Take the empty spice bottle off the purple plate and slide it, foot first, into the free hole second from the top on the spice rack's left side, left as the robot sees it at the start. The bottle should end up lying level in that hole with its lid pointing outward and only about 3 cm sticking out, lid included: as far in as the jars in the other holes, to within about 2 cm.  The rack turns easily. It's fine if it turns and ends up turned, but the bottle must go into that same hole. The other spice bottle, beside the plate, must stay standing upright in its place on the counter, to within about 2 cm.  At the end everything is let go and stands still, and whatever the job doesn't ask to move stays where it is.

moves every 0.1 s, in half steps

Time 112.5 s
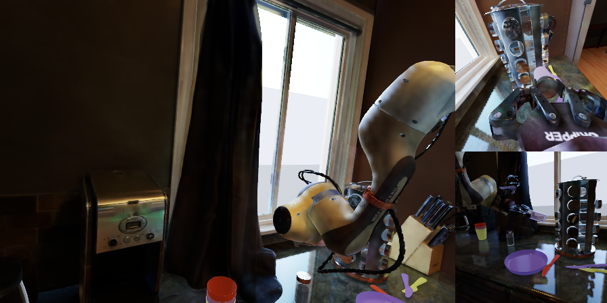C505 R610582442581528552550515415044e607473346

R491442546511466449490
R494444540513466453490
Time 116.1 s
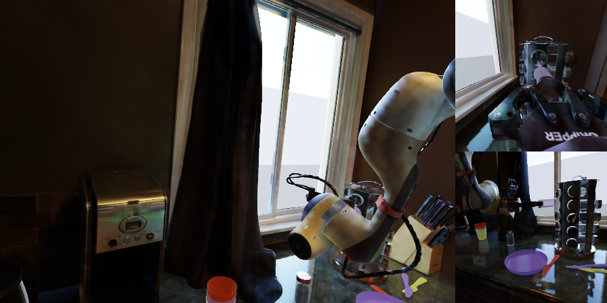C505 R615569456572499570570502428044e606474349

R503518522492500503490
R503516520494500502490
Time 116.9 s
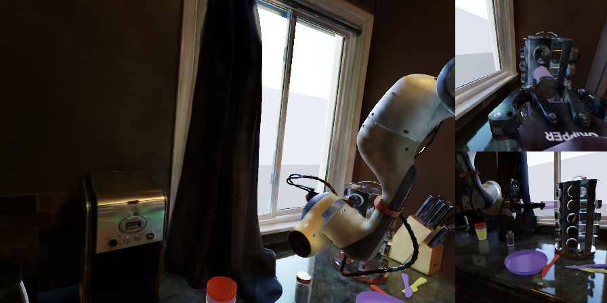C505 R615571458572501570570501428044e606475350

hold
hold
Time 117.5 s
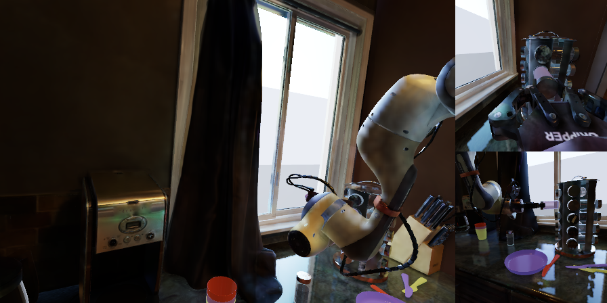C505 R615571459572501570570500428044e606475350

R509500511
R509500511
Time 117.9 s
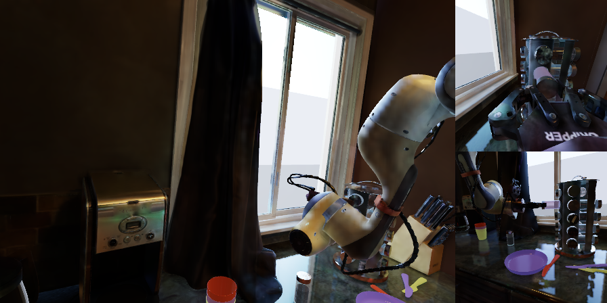C505 R616571460572501570570500428044e606475351

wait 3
R502502504
R503502508
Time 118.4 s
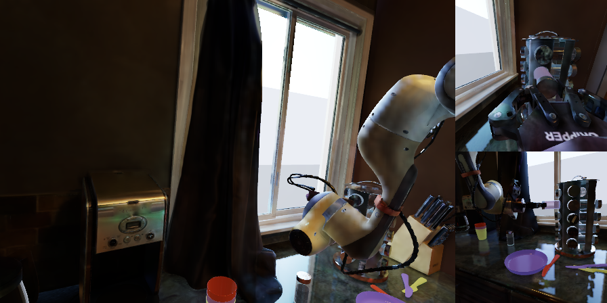C505 R616571460572501570570500428044e606475351

R505500512
R507500514
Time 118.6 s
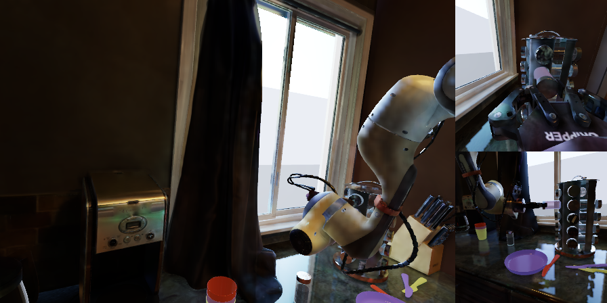C505 R617571461571502570570500429044e606475351

R509500515
R513500515
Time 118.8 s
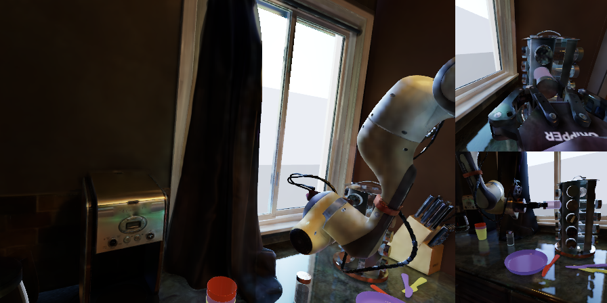C505 R617571462571502570570500429044e606475352

R515500515
R515500513
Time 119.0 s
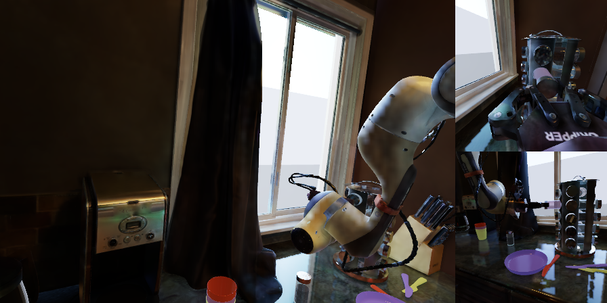C505 R618571463572501570570500428044e607475352

R513500513
R511500511
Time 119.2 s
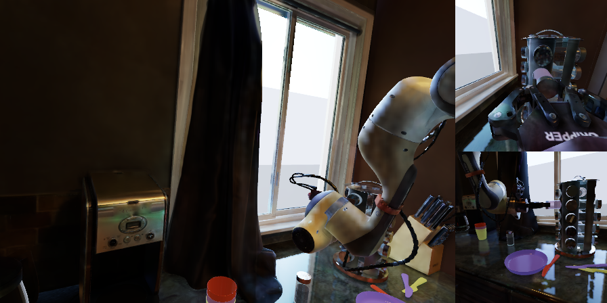C505 R620571464572501570570500428044e607475352

R511500511
R513500511
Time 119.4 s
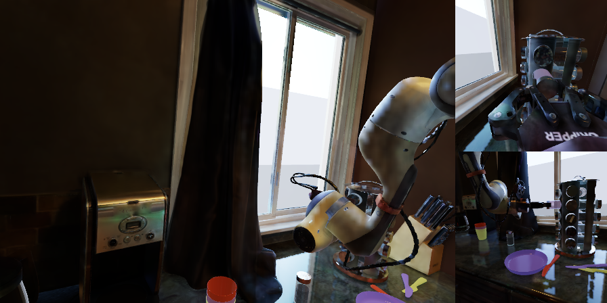C505 R620571465572501570570500428044e607476353

R511500511
R513500511
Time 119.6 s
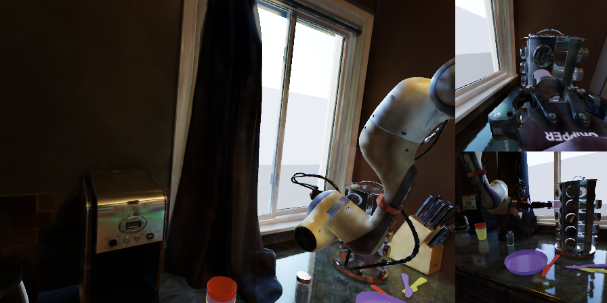C505 R621571466572501570570500428044e607476353

R513500511
R511500509
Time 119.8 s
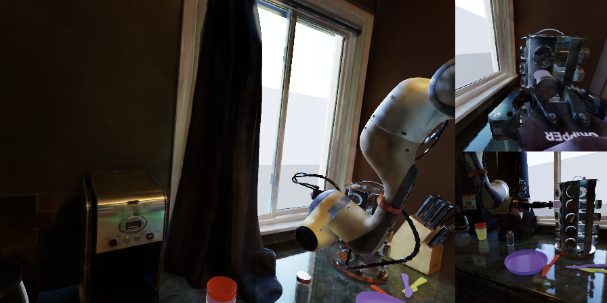C505 R622571467572501570570500428044e608476353

R513502509
R513502511
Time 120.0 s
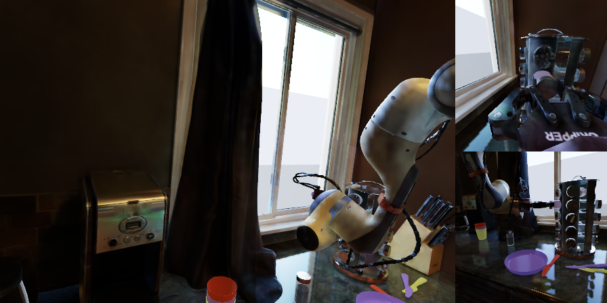C505 R623571467572501570570500428044e608476354

R513502511
R513500511
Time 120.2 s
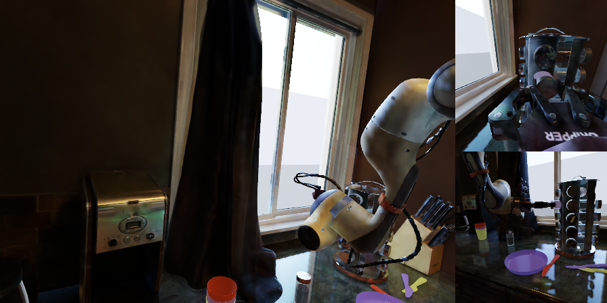C505 R625571468572501570570500428044e608476354

R513500513
R511500511
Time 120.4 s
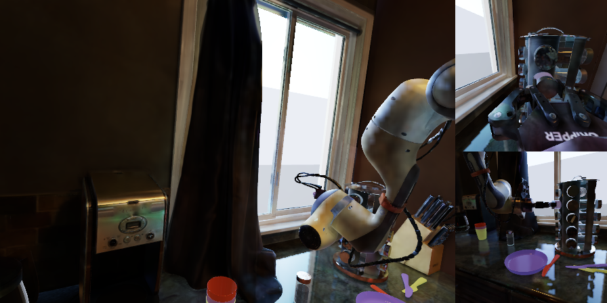C505 R626571469572501570570500428044e608476354

R511500513
R511502513
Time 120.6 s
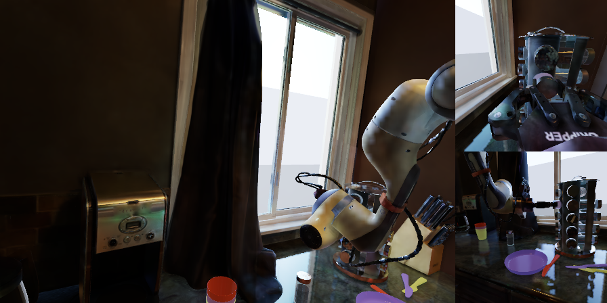C505 R627571470572501570570500428044e609476355

R509502513
R505502508
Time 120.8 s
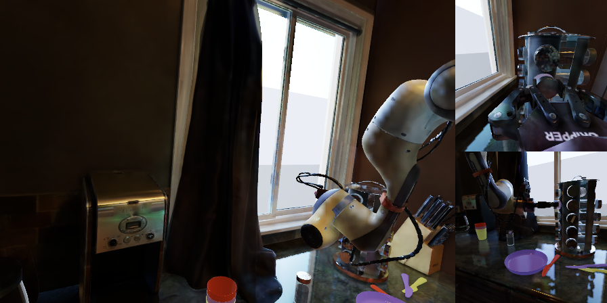C505 R627571471572501570570500428044e609476355

R502500504
hold
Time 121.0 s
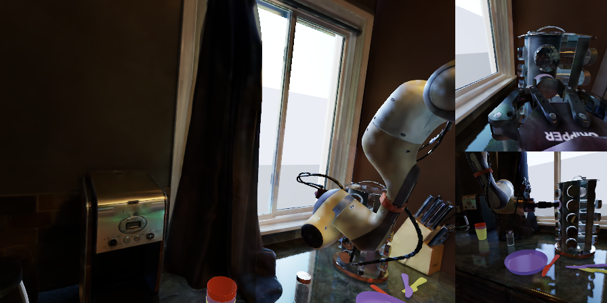C505 R628571471572501570570500428044e609476355

hold
hold
R498500500500500500523
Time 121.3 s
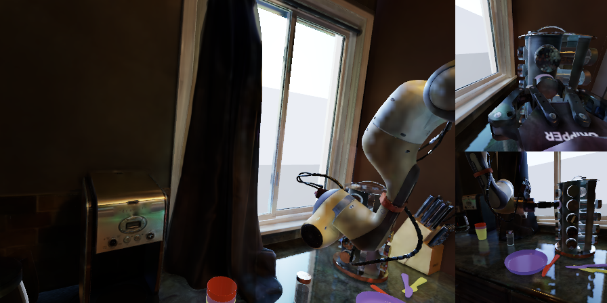C505 R628571471572501570570500428044e609476355

R498500500500500500523
R500500500500500500523
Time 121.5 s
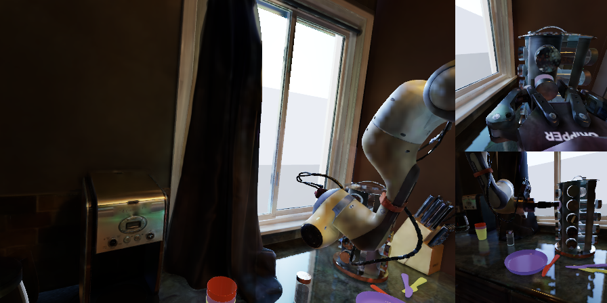C505 R628571471572501570570500428055e609476355

R500502498500500500515
R500502498500500500507
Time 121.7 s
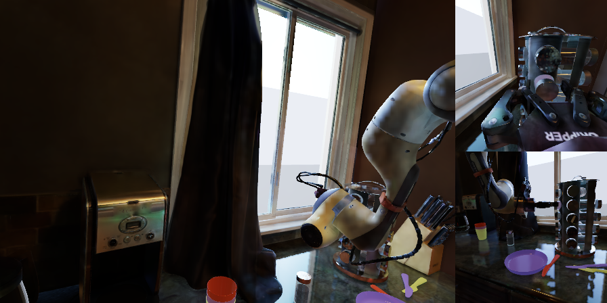C505 R627571471572501570570500428066e609476355

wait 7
R491500489
R483500481
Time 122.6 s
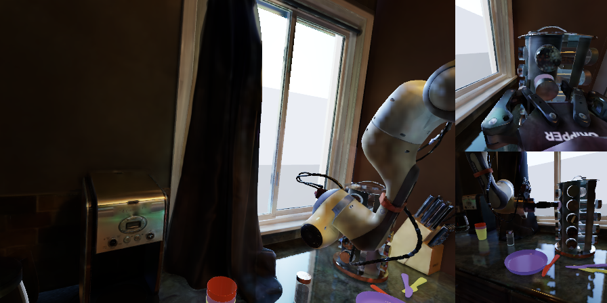C505 R627571471571501570570500429067e608476355

R468500466
R459500455
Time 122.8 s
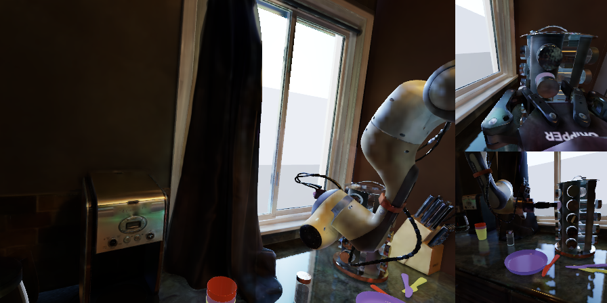C505 R625572470571502571571500429067e608476355

R465496454
R471490452
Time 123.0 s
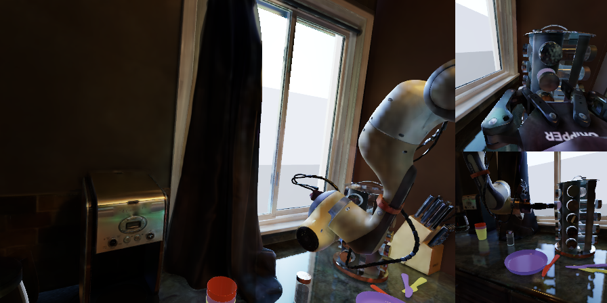C505 R621573468570503571571499430067e607476354

R479486453502506500500
R485486455502506500500
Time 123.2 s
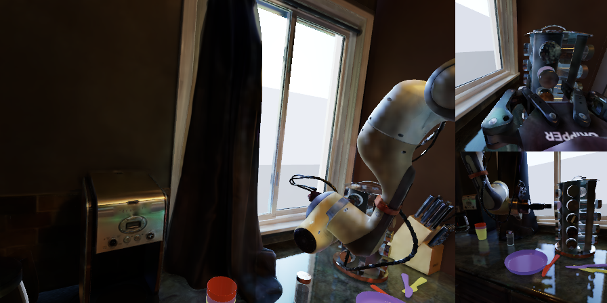C505 R619573467570503571571499430067e606476354

R487484457504506500500
R491482459504506500500
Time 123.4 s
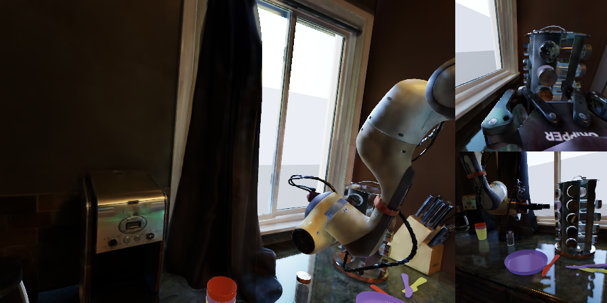C505 R618573465570503571571499430067e606476353

R494482464504506500500
R494482466504506500500
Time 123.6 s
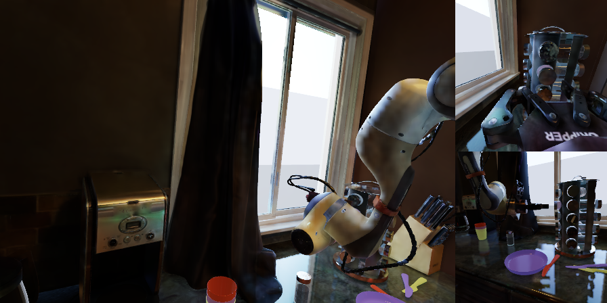C505 R617573464570503571571500430067e606476353

R494484466
R492484463
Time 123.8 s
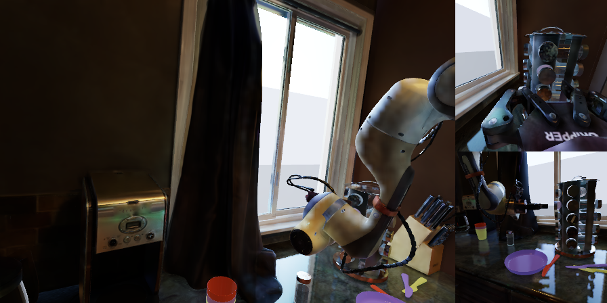C505 R616573464570503571571500430067e606476353

R494484466
R498484470
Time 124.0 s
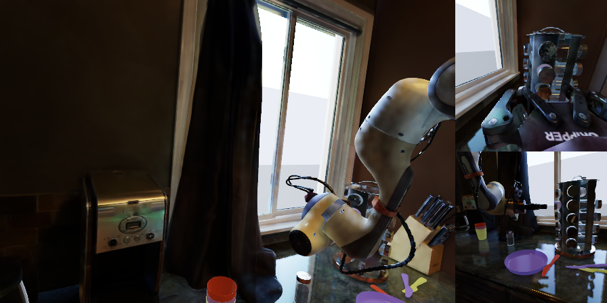C505 R616573463570503571571500430067e605476353

R502482472
R506482474
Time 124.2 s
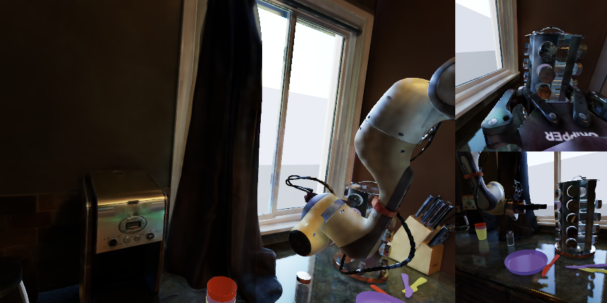C505 R615573463570503571571500430067e605476352

R505482476
R505484476
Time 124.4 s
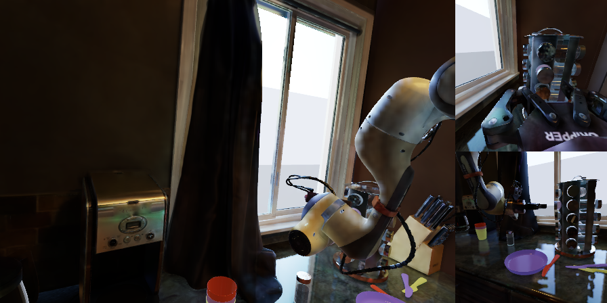C505 R616573462571502570570500429067e605476352

R503486480
R501490486
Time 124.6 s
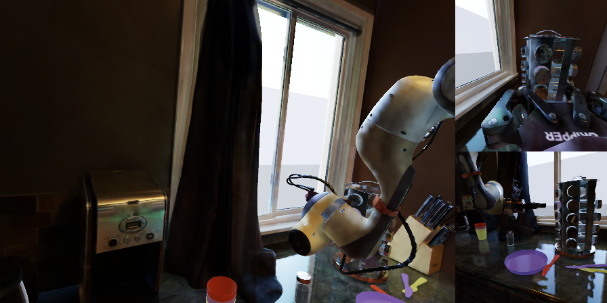C505 R616572460572502570570500428067e606475351

R500496492
hold
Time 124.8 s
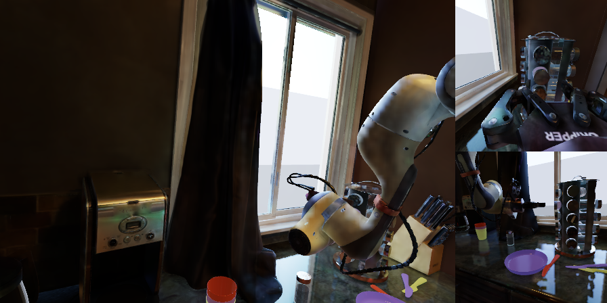C505 R616571459572502569569500428067e606475350

hold
hold
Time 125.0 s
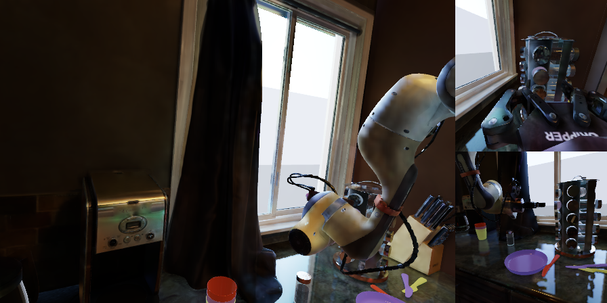C505 R616571459572502569569501428067e606475350

hold
hold
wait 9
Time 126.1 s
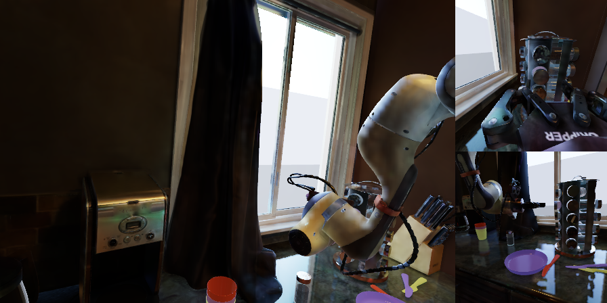C505 R616571459572502569569501428067e606475350

hold
hold
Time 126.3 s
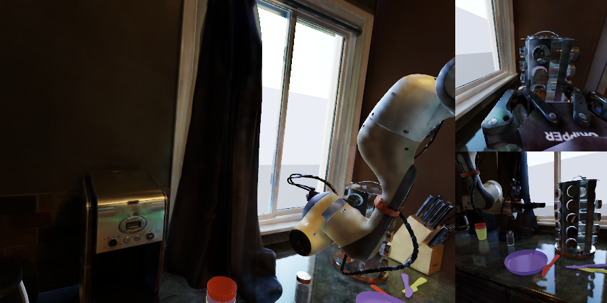C505 R616571459572502569569501428067e606475351

done
